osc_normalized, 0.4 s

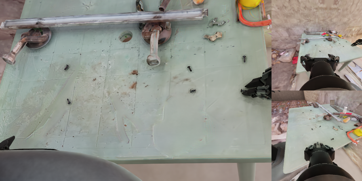R 474 -238 10, 27 63 -73, 92 -39 0, 20. L 304 331 183, 80 -20 -57, -24 -97 1, 103. Camera -18 -192 852, 51 24 -83, 7 -97 -24

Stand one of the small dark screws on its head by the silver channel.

[0.000, 0.000, 0.000, 0.000, 0.000, 0.000, 0.71, 0.000, 0.000, 0.000, 0.000, 0.000, 0.000, -1.00]
